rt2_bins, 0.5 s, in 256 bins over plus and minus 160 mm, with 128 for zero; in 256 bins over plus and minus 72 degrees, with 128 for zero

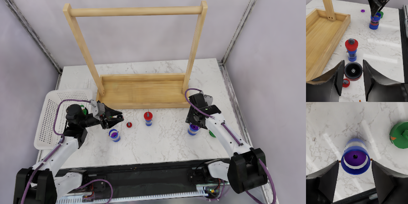R 252 -273 100, 39 -18 -90, -42 -91 0, 59. L 266 109 209, 25 -96 -7, -97 -26 1, 31. Camera -105 -36 965, 50 -2 -87, -6 -100 -1

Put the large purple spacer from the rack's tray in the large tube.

0 129 128 129 128 128 128 73 128 128 128 128 128 128 255
